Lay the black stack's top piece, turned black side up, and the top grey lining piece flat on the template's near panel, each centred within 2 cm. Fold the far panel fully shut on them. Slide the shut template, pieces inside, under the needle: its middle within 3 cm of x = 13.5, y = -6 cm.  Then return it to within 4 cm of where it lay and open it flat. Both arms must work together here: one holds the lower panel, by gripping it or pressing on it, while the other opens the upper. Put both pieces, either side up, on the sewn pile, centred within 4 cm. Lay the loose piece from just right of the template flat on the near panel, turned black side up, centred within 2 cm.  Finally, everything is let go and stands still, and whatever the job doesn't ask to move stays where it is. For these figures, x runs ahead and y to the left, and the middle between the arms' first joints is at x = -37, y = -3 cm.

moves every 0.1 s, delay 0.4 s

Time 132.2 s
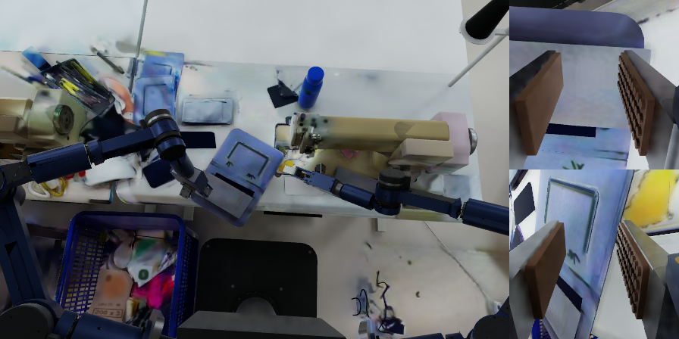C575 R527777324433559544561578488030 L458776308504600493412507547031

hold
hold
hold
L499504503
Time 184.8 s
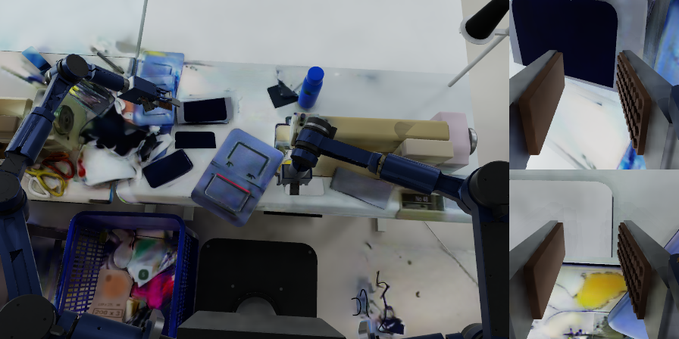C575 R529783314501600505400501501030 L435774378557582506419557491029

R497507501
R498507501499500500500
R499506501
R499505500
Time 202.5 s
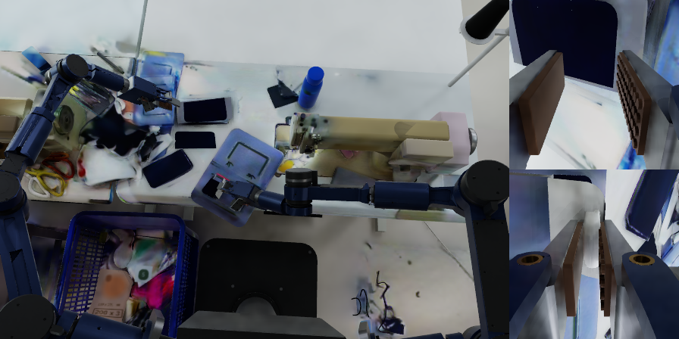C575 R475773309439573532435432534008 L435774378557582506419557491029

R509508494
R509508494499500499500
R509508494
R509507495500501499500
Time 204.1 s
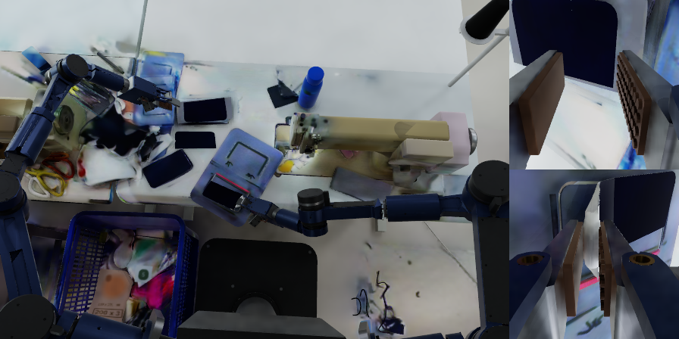C575 R490786299444576532434435538009 L435774378557582506419557491029

hold
hold
hold
hold
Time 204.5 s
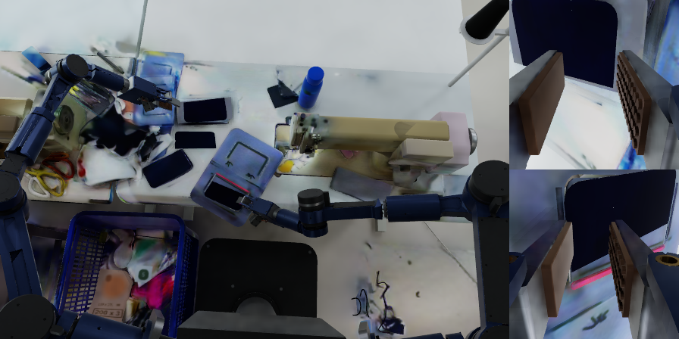C575 R490786300445577533434436538021 L435774378557582506419557491029

R504498498
R508497495
R508495495
R507493496
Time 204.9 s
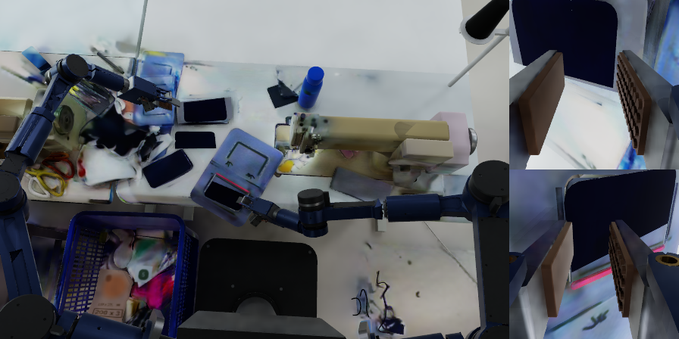C575 R490786300445577533434436538021 L435774378557582506419557491029

R506491497500500500505
R505489499500500500505
R504489499500500500506
R504489499
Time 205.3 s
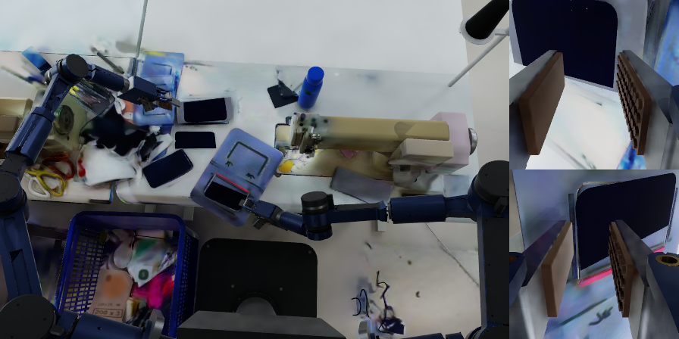C575 R493785297444576532434436538021 L435774378557582506419557491029

R504489498500500500505
R504489498
R503489499500500500505
R503490499
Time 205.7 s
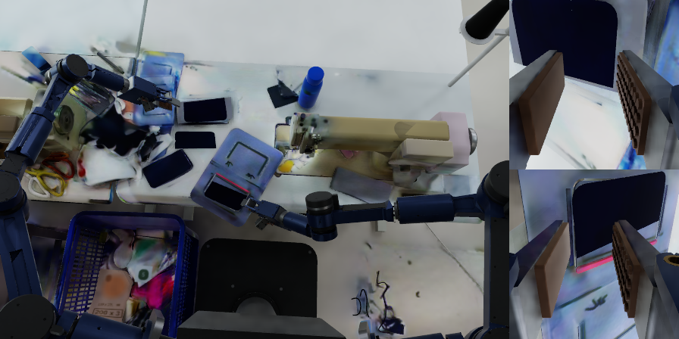C575 R495781297444576533434435538025 L435774378557582506419557491029

R502494499
R501498500
hold
hold
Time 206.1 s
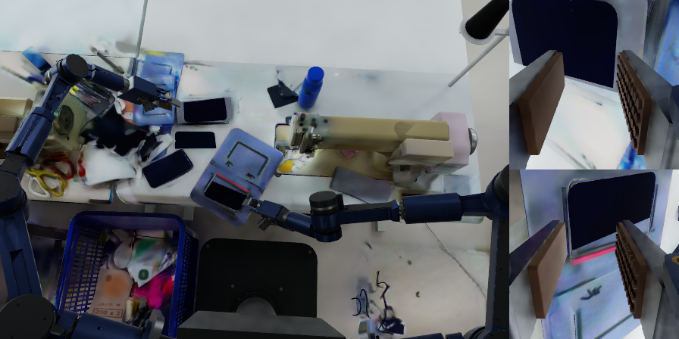C575 R496776296444576532434436538029 L435774378557582506419557491029

hold
hold
hold
hold
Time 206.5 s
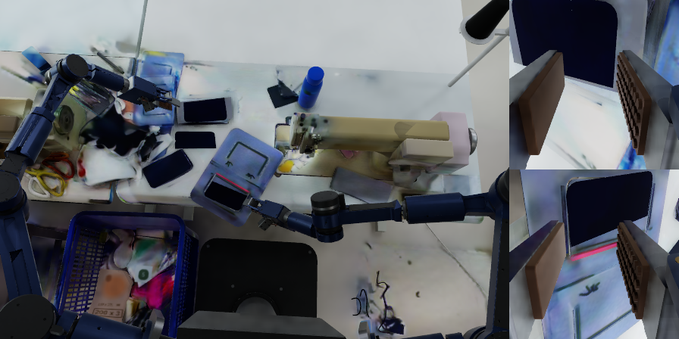C575 R496775296444576532434436538030 L435774378557582506419557491029

hold
hold
hold
hold
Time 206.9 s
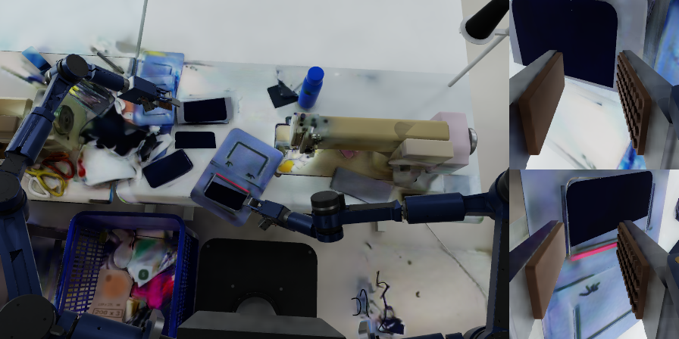C575 R496775296444576532434436538030 L435774378557582506419557491029

hold
hold
hold
hold
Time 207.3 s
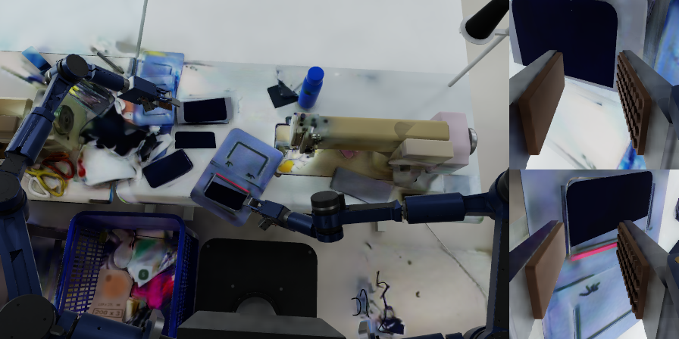C575 R496775296444576532434436538030 L435774378557582506419557491029

done
